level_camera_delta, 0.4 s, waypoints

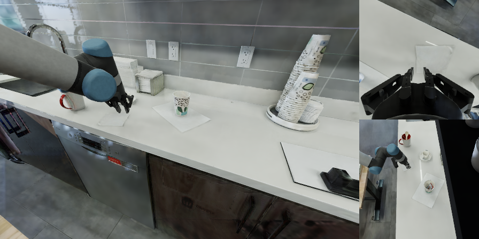R -254 328 594, 0 94 34, -100 0 1, 30. Camera 385, 2 53 85, 100 -3 0

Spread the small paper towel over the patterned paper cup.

R500532501500500500500
